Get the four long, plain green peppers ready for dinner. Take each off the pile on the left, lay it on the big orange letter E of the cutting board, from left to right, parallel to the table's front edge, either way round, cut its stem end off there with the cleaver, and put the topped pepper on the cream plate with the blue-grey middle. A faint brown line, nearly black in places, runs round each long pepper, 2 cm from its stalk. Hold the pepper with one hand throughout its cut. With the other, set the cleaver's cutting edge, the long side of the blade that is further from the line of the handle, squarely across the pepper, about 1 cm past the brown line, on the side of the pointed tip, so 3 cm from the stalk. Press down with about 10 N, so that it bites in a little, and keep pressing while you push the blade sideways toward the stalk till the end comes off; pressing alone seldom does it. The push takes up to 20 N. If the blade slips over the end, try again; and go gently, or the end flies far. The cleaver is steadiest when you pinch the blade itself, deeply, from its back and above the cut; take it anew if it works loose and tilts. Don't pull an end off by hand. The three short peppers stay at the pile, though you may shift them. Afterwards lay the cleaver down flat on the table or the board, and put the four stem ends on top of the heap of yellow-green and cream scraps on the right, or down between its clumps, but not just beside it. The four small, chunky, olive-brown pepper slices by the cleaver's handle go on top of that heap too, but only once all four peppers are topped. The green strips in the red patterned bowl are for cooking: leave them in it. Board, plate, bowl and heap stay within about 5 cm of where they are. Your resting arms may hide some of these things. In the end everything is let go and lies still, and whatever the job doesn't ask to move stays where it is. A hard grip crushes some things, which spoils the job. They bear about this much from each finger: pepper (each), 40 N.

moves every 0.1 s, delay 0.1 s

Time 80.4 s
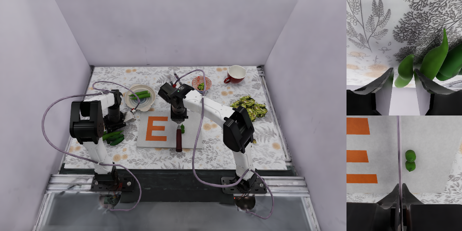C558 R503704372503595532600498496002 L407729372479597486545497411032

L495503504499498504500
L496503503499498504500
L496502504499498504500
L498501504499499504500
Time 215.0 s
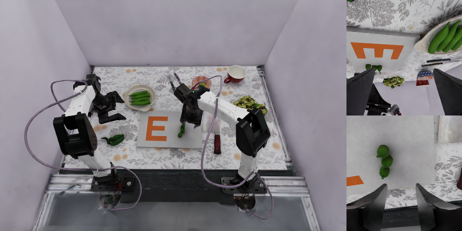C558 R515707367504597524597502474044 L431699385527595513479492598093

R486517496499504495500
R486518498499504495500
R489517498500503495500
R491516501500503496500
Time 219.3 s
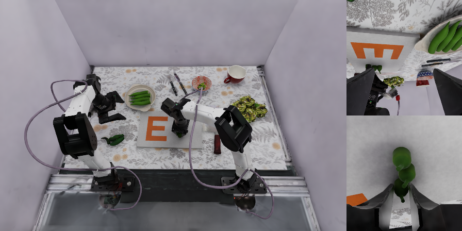C558 R505725365509597523596497471022 L431699385527595513479492598093

R500499500500500500489
R500499500500500500494
R500499500500500500494
R500490500500500500494
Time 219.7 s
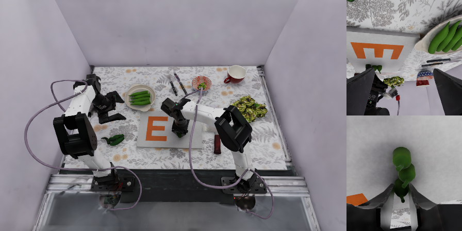C558 R505725365509597523596497471021 L431699385527595513479492598093

R500481500500500500504
R500473500
R498464502
R497468503
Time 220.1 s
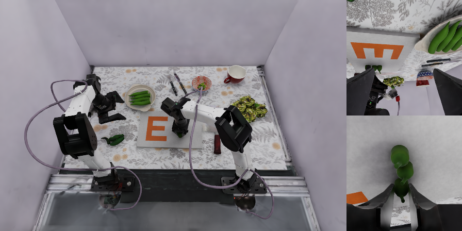C558 R505723365510597522596496471021 L431699385527595513479492598093

R499474502
R500482500
R500483501
R498483502502500503500
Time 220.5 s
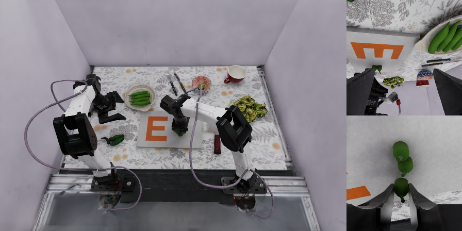C558 R505720365511597521595495471021 L431699385527595513479492598093

R497483503502500503500
R497484503502500503500
R497486503502500503500
R499492502
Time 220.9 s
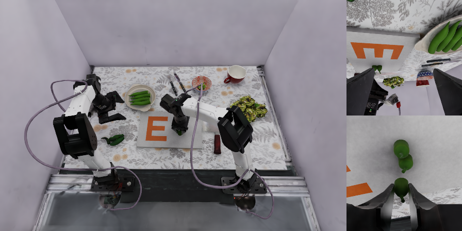C558 R505717365510597522596497471021 L431699385527595513479492598093

R500498500
R500502500
R499503500
R499503500
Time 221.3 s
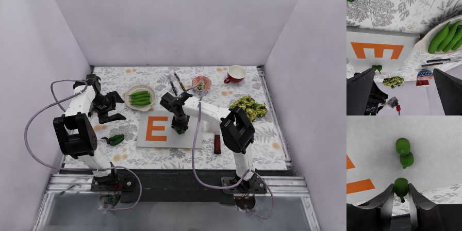C558 R505715365509597523596498471021 L431699385527595513479492598093

R499503500
R499503500
R500503500
R500502499
R500503499
R500502499
R513498505500501499500
R526493511500502499500
R533490514501503499500
R542487517501504499500
R546485515501503499500
R542487512501502499500
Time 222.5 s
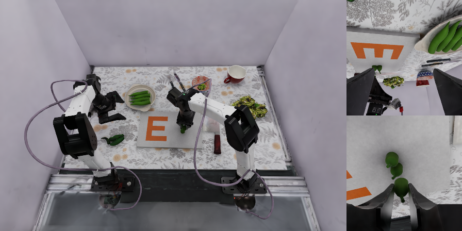C558 R512713370510597523594499466021 L431699385527595513479492598093

R544490512501501498500
R545493511500501498500
R544494511500501498500
R546495513500501498500
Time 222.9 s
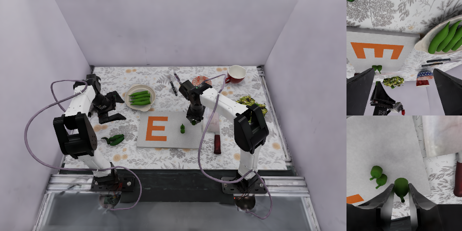C558 R525709375511596524593499462021 L431699385527595513479492598093

R545496514501501498500
R545498513
R545499514501501499500
R544498516
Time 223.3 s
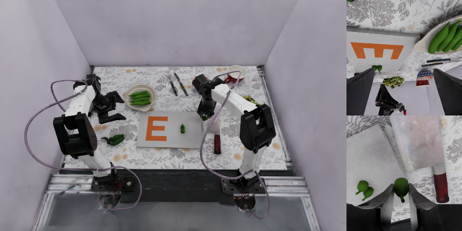C558 R539708380514596523591497458021 L431699385527595513479492598093

R542498517502501500500
R541499517503500500500
R540498518503500500500
R539498518503500501500
